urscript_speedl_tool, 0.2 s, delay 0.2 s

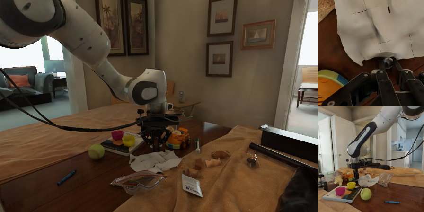R -15 403 751, 0 100 0, -99 0 -15, 18. Camera 415, 0 26 96, 100 1 0

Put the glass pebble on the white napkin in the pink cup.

speedl(in_tool([-0.057, 0.044, -0.182, 0.00, 0.00, 0.00]), a=5)
rq_move(255)
